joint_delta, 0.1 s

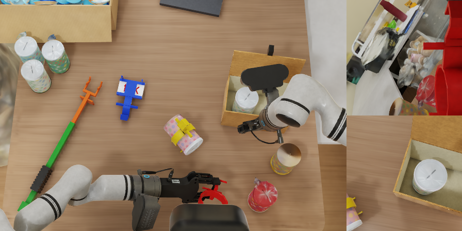R joints 59 79 -129 -92 70 82 52, 378 -151 165, 19 5 -98, 17 -98 -2, 62. L joints -19 -95 142 77 41 40 -5, 236 -39 124, 7 -93 -36, -54 27 -80, 41. Camera -6 51 1324, 34 0 -94, 1 -100 0

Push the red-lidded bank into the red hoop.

R489497494468508519527501 L500499499498499502500459
